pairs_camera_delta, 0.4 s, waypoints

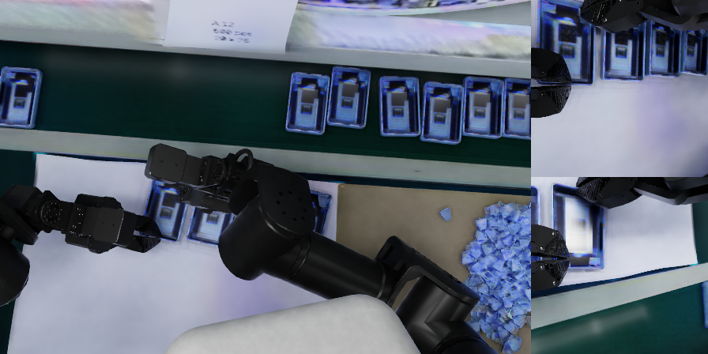R -145 19 941, -50 4 87, 21 -96 17, 0. L -193 106 928, 52 26 82, -21 96 -17, 2. Camera 953, 0 -17 -98

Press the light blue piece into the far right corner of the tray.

L: position x=+0 y=+0 z=+0 rotation rx=+0.0 ry=+0.1 rz=+0.2 grip=+11
